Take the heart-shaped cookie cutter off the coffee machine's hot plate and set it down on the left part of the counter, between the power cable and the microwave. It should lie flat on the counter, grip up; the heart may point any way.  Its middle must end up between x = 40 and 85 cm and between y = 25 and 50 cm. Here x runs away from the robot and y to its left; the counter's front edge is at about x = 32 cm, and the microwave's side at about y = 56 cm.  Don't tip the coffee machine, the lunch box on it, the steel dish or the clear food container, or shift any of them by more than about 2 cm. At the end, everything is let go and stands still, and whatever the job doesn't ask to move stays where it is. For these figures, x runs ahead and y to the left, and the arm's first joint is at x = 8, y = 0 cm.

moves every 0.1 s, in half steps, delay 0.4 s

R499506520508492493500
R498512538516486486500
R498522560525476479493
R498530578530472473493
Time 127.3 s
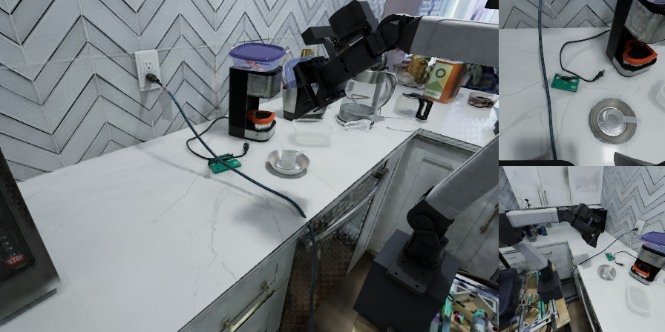C532 R536566414446567551570502572074

R497534584533468468494
R495534583536464467500
R495532583537462468494
R495530583537462468500
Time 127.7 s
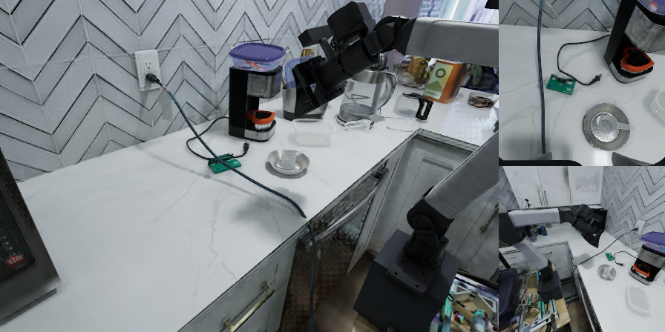C532 R536567419446566553565493576067

R497532584538462466494
R495538583536462465500
R495540583536462465494
R497540584536462465500
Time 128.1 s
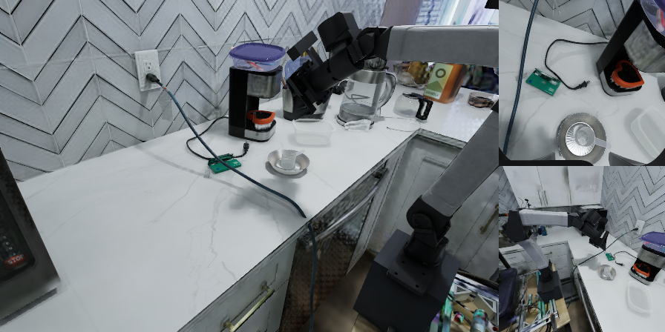C532 R535571431448565555551471581061

R498540582536462465494
R498542582536462465500
R496544581536462465494
R496544581536462465500
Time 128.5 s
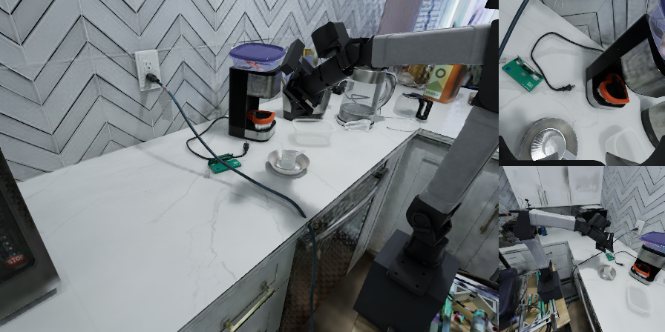C532 R535575444448563558531451581053

R492546579535462464495
R490548580535462464500
R480550582536464467500
R473546581536464469500
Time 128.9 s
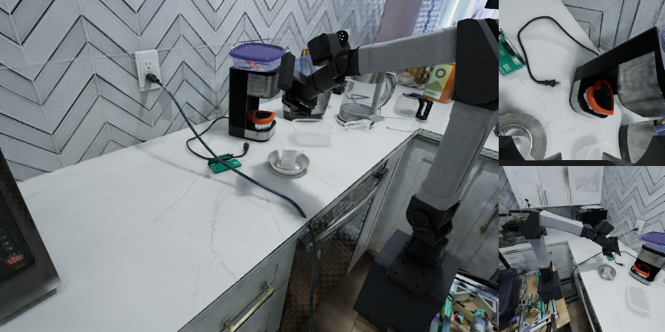C532 R535579456448560560509434574046

R475530566530472477500
R473522556527476483500
R475516548524480485500
R475518543520484488500
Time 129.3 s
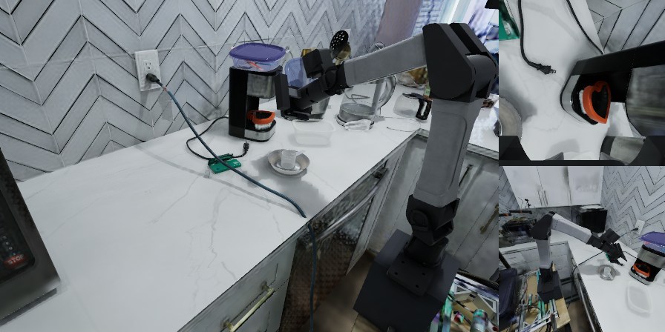C532 R534587466448560560489425565043

R481526537515486490500
R485530528510488489500
R489526521506492492500
R492524519506492492500
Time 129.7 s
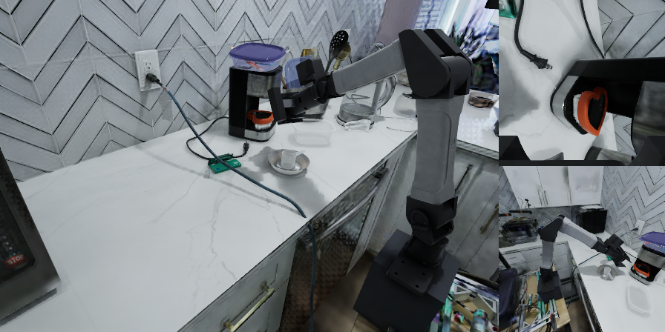C532 R530592475446558562473419552043

R491522518505494494500
R491526518505494494500
R491530518504494493500
R492530516503494495500
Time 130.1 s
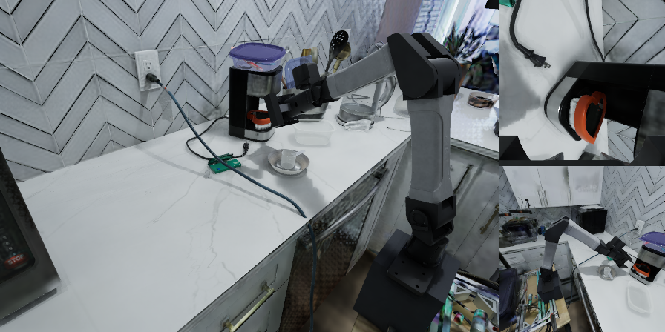C532 R528594478445556562467418546043

R494526511501496494500
R496522507
R497518505
R497518505
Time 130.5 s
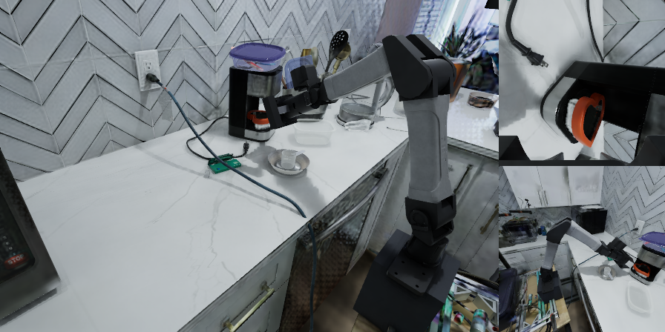C532 R526595480445555563465417543043

R497520505
R498522504
R499520502
R500516500
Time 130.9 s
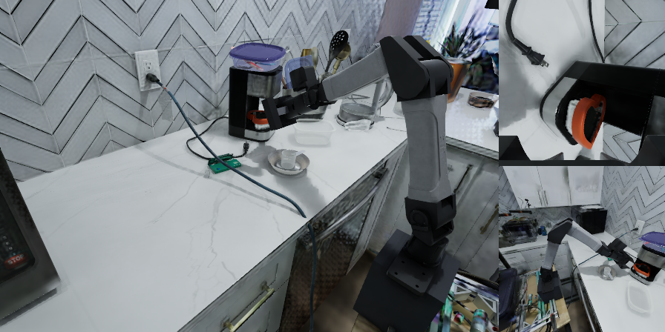C532 R526596481445555563464417542043

R500508500
hold
hold
hold
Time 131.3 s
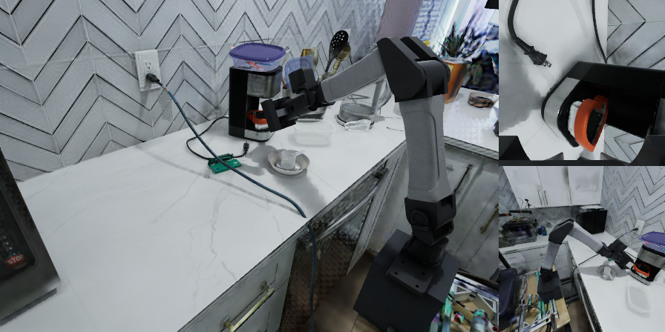C532 R526598481445556562463417542043

R494510512
R488520523
R482526531
R483526527
R486516522
R488508519
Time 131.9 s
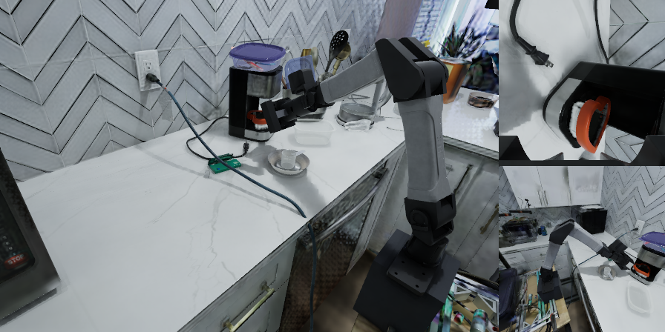C532 R525599482445557562462418542043

R489500517
R488502514
R489504512
R489508512
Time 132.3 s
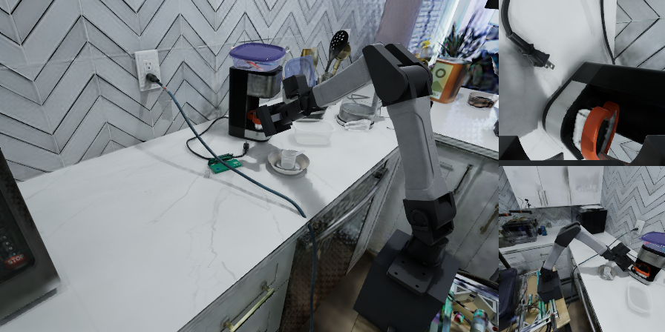C532 R523604486446558561462418543043

R489510512
R493506510
R497502505
hold
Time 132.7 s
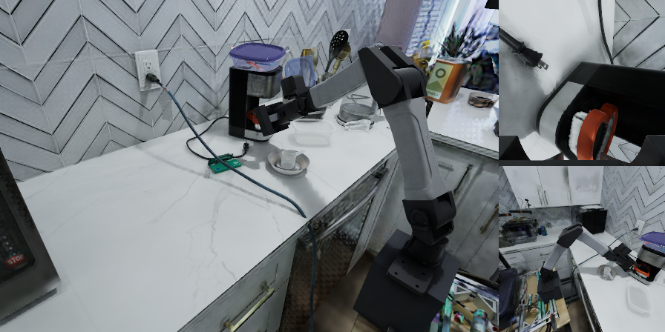C532 R521605488445557562462418542043

hold
hold
R499496502
hold
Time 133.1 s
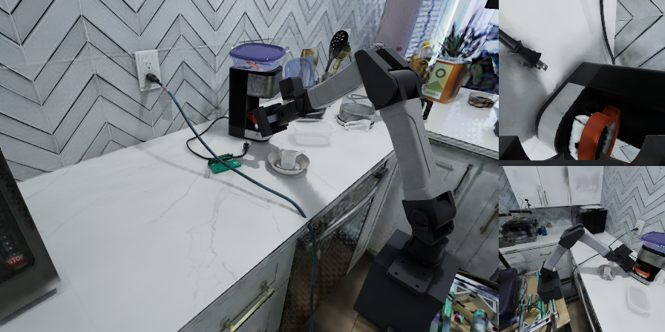C532 R520606490446557562462418543043

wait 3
R500502500499500502460
R500502500499500502460
R500502500499500502471
R502508496497500501483
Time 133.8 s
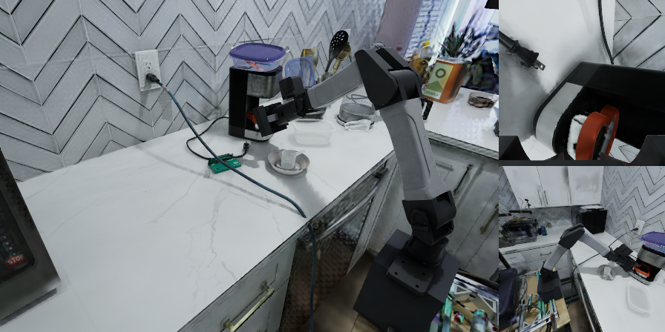C532 R520606490445557562462418542043

R502506496498500499483
R502504496498500499483
R505488494
R506474492
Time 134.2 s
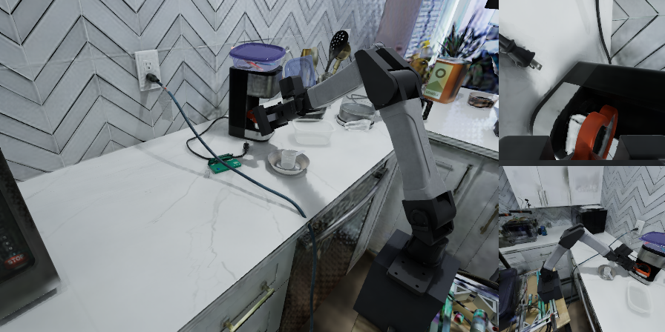C532 R520605490445556562463417541017

R508464489
R508452489
R508454489
R506454489
R504456493
R501456494
R503456495
R501456494
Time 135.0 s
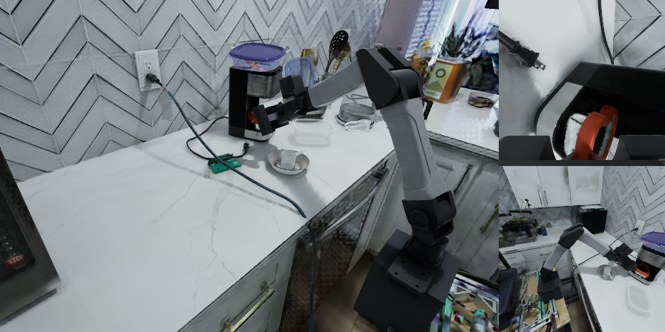C532 R521605489446557561462418543017

R501458498
R497464501507500504490
R497476505505500503490
R497490505
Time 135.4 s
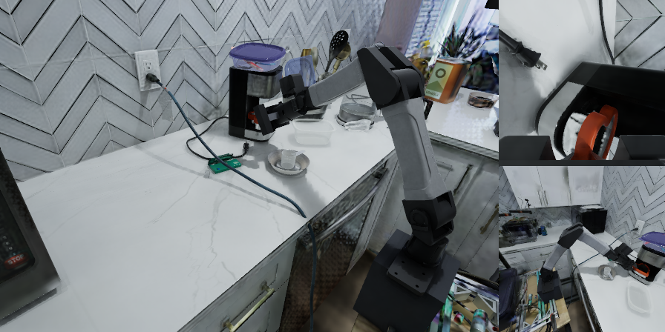C532 R521605489446559561461419544017

R498498504
hold
hold
R501504503
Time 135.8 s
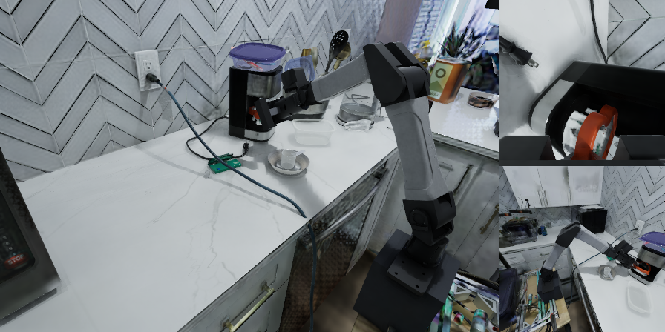C532 R521600488446557561462418543017

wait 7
R508498484
R518494466
R530490439
R537480420
R523470442
R508462441506496505490
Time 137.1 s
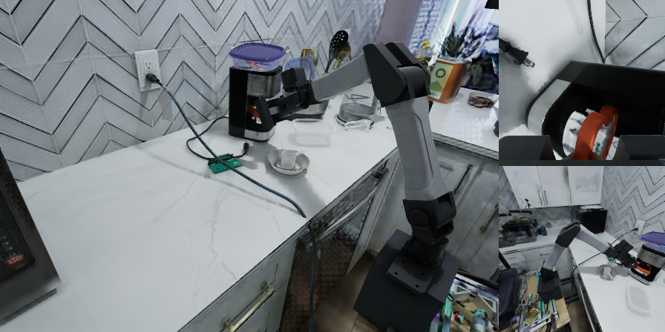C532 R521599489445556562463417542017

R498468431504494505490
R499486432
R486490427500494500490
R475490426500492500490
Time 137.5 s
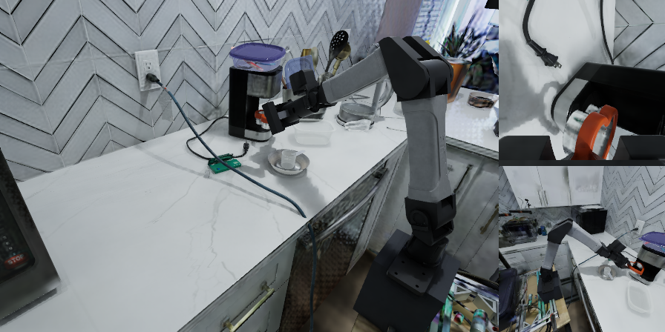C532 R527599479446559560461419544017

R472496411498490499490
R479496433498492499490
R478494434500494500490
R476496433498494499490
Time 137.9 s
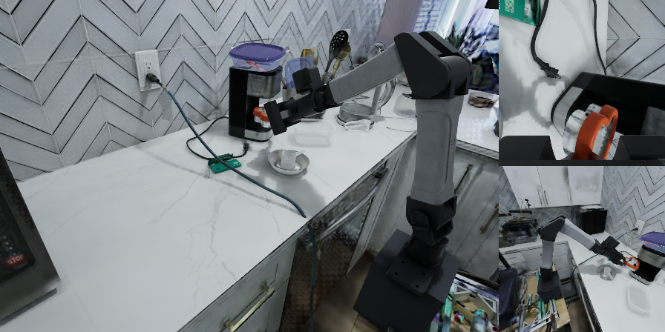C532 R525594469443556560462417540017

R474500421499494497490
R474502432497494496490
R474502432497492496490
R477504432497494496490
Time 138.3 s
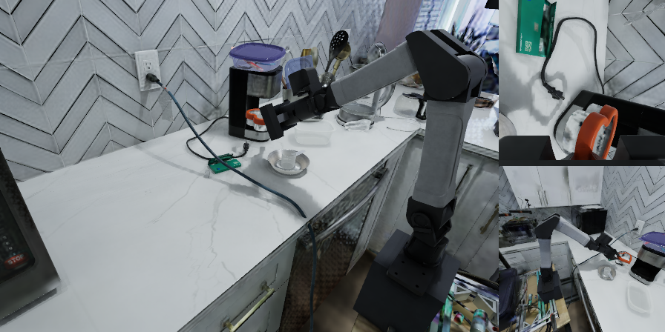C532 R519592458439555557460416537017

R476508420496492495490
R483510433496494495490
R479510433496494495490
R479514433496494495490
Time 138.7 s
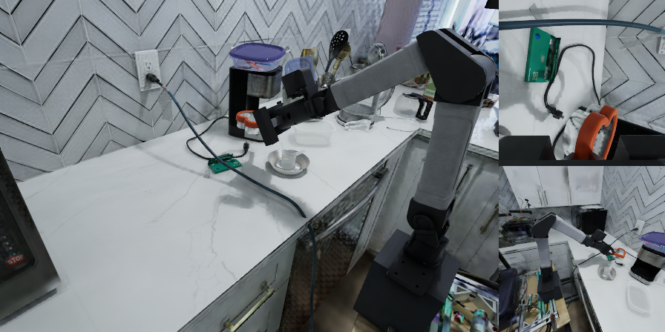C532 R512590448435554553458416534017

R475516423495494493490
R481516433495494493490
R480514435497494494490
R481516438497494494490
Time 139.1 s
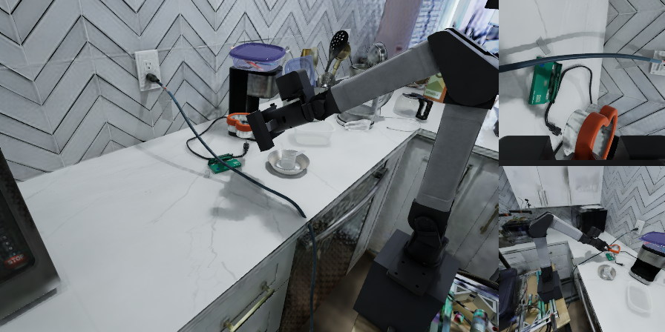C532 R506588438432553550457415531017

R474518430496494491490
R481518441495494493490
R478518439495494493490
R473518443497494492490
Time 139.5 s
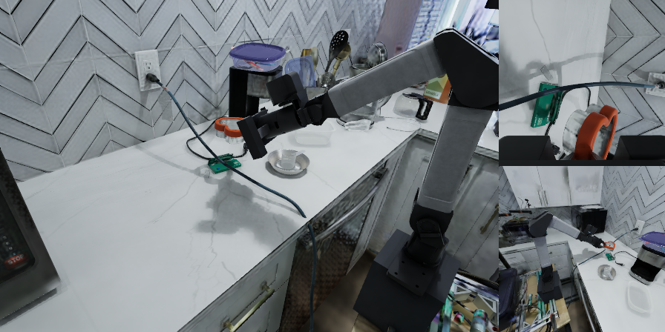C532 R499588427429553546455415528017

R464518436497494492490
R470518446497494492490
R464526447497494492490
R465536450497496489490
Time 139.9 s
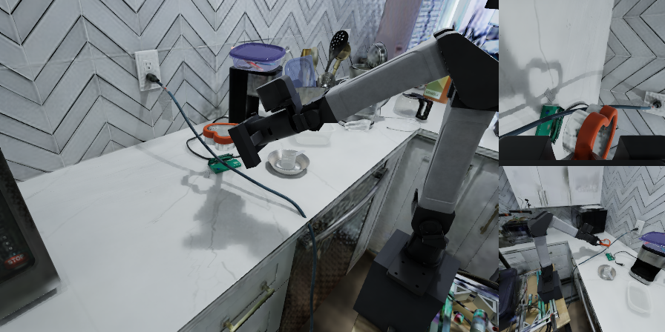C532 R493588417426553541454415526017

R455542443497494489490
R466538453498496490490
R464540452497496492490
R463544454499498493490
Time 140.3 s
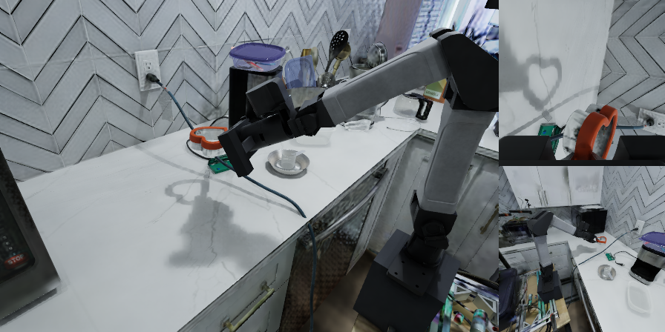C532 R486587407423552537453415523017

R457546453500498496490
R450552445500496496490
R449554446499496497490
R450552453
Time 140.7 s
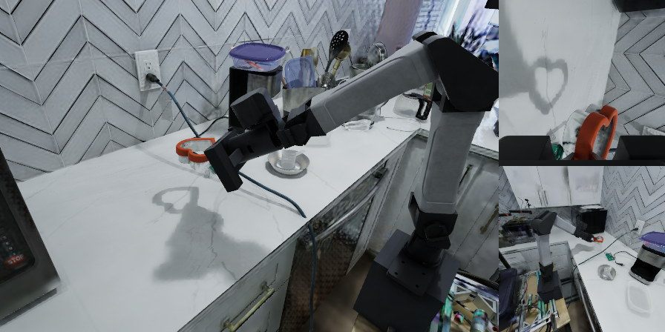C532 R479591399423555533450416521017

R452552454500500500490
R452552454502500501490
R456548459502498501490
R464548465
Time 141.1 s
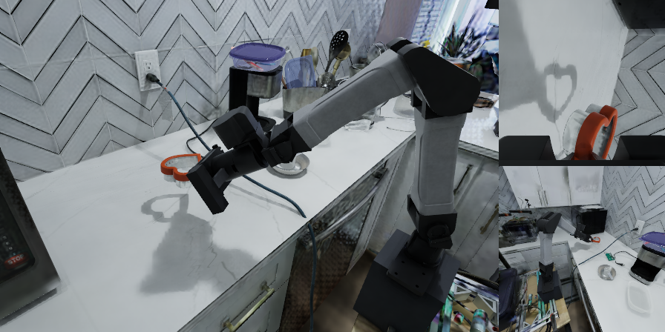C532 R472598390423557530447418519017

R473544474
R478536482
R482536486
R488534489
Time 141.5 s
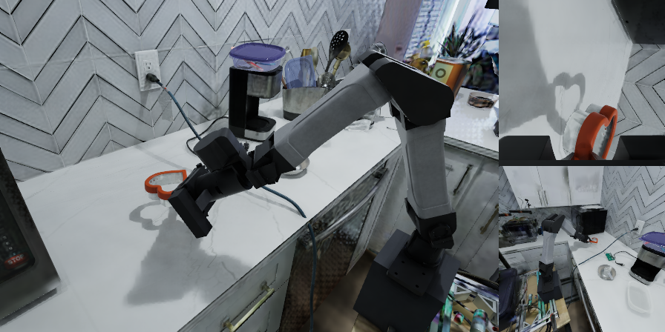C532 R464606382422556528446417517017

R491534491
R495530493
R497530494
R497530494
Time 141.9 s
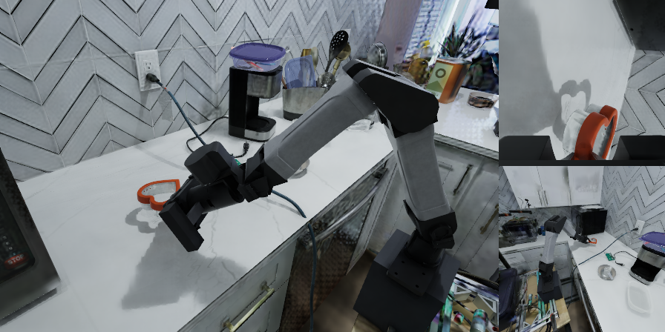C532 R460610378422556528447417517017

R497532494
R497532494
R498528495
R500522496
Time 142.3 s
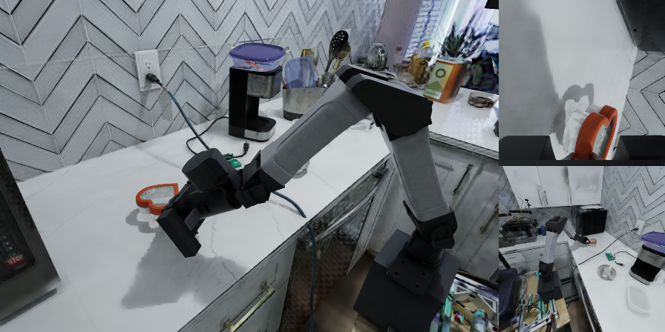C532 R459613378422555528447417517017

R500518496
R500518496
R500518496
R502518496
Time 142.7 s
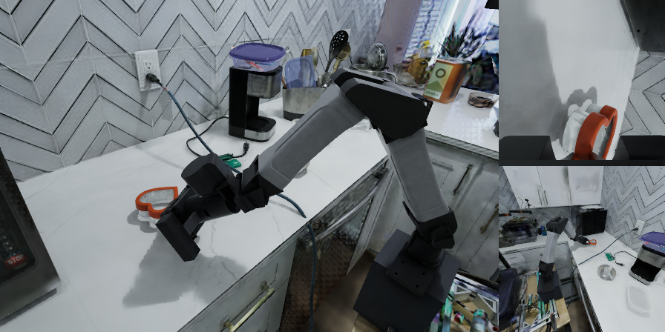C532 R459615378422555528447417517017

R504512497
R502506501
hold
hold
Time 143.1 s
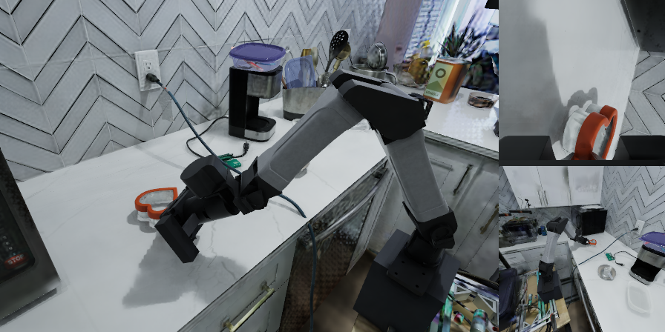C532 R459616377422555528448417517017

R500502500500498500523
R500502500500498500523
R500502500500498500522
R502504501
R503504499
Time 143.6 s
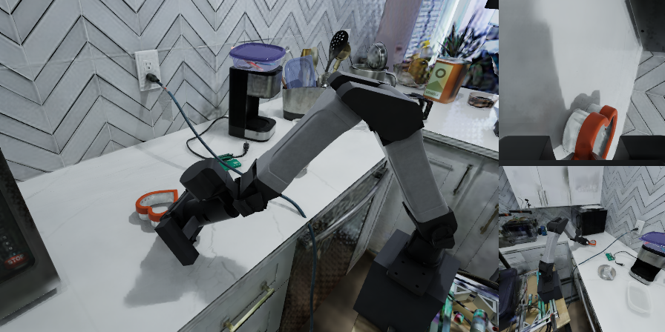C532 R459617377422556529447417517017

R504506500
R504506500
R508492497
R513480498
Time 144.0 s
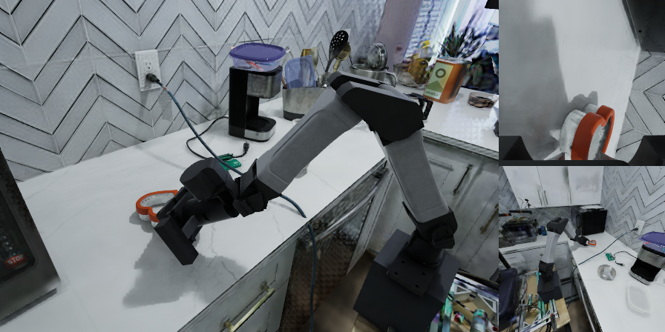C532 R459617377422555529448417517040

R518466496499498497509
R523454494499500497509
R535434489499500497514
R544422485499500497508
R558418480499500497516
R563420479499500497510
R561440482500502496510
R553458489499502493500
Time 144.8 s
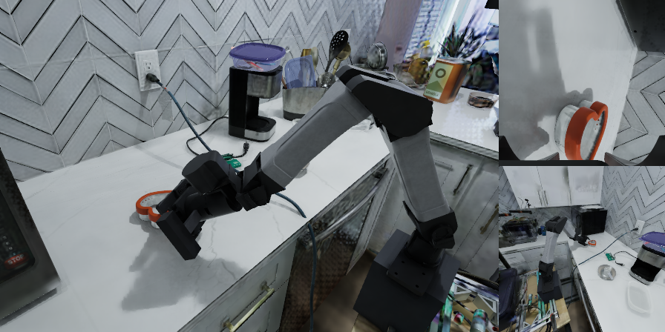C532 R460611377422555528448417517056

R541482495500504491500
R532500499501504489500
R528506499500504491500
R526504498499502493500
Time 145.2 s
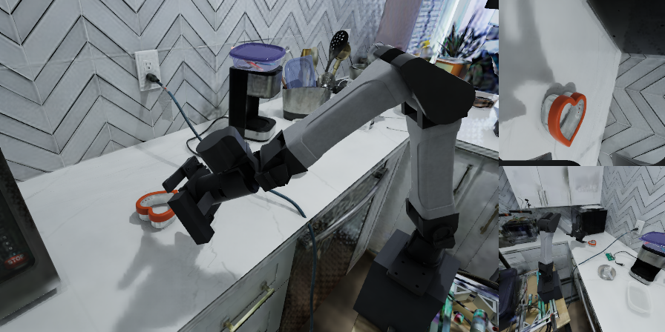C532 R465599374420553527450415517071

R523502499499502493500
R522500498500502496500
R516496499
R510492498
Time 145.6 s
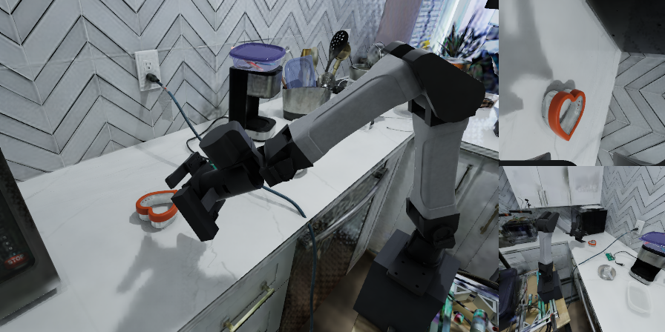C532 R468597373420554527449416517073

R504492500
R502496501
hold
hold
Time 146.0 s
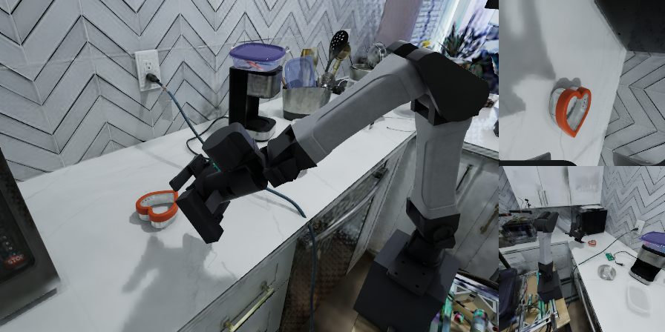C532 R470598373422556528446417517073

hold
hold
hold
hold
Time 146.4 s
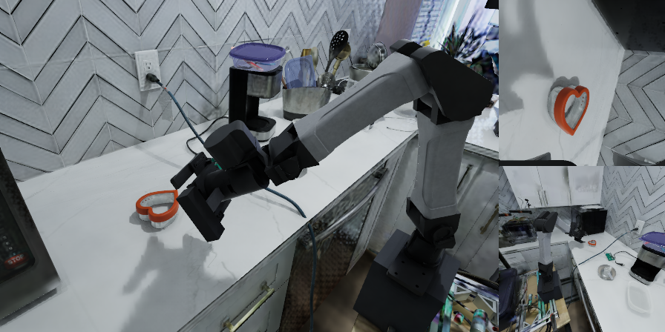C532 R471597373422556528447417517073

hold
hold
hold
hold
